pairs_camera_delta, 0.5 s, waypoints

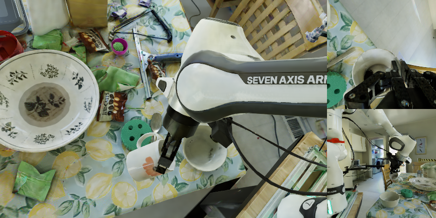R -4 134 589, -33 83 45, -21 40 -89, 9. Camera 795, 16 -35 -92

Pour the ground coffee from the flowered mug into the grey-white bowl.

position x=+73 y=-3 z=+21 rotation rx=+4.8 ry=-18.3 rz=-4.4 grip=-9
